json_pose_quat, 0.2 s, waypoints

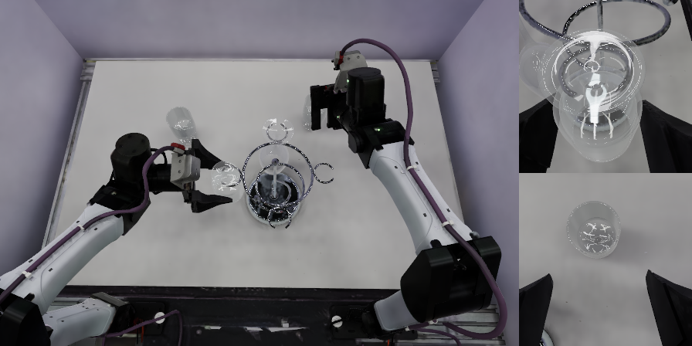R 487 -200 180, 78 16 -60, 20 -98 0, 86. L 288 44 199, 6 -99 -15, -100 -6 -1, 68. Camera 71 -37 850, 35 2 -94, 2 -100 -1
{"right": {"position": [0.487, -0.200, 0.180], "rotation": [0.045, -0.890, -0.093, -0.445], "gripper": 0.086}, "left": {"position": [0.288, 0.044, 0.199], "rotation": [0.447, 0.548, -0.522, 0.477], "gripper": 0.068}}

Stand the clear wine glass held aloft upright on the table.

{"right": {"position": [0.486, -0.197, 0.187], "rotation": [0.061, -0.887, -0.080, -0.451]}, "left": {"position": [0.289, 0.050, 0.198], "rotation": [0.447, 0.551, -0.521, 0.476], "gripper": 0.050}}
